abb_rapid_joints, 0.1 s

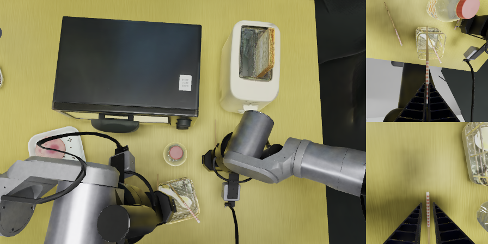R joints -78 -46 98 -91 92 -56 -27, 300 -132 23, -22 5 -97, 0 100 5, 21. L joints -78 55 -54 -132 97 84 -23, 203 34 269, -11 -24 -97, 32 -93 19, 5. Camera 300 3 872, 15 -4 -99, 0 -100 4
T_ROB_R: MoveAbsJ [-78.3,-45.7,98.4,-91.1,92.2,-55.5,-26.5], vmax, fine, tool0;
T_ROB_R: g_MoveTo 20.8;
T_ROB_L: MoveAbsJ [-78.1,54.5,-54.4,-132.3,97.0,84.4,-23.5], vmax, fine, tool0;
T_ROB_L: g_MoveTo 5.4;

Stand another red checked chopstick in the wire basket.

T_ROB_R: MoveAbsJ [-77.8,-45.8,98.9,-92.0,93.8,-54.4,-24.8], vmax, fine, tool0;
T_ROB_R: g_MoveTo 21.7;
T_ROB_L: g_MoveTo 0.0;
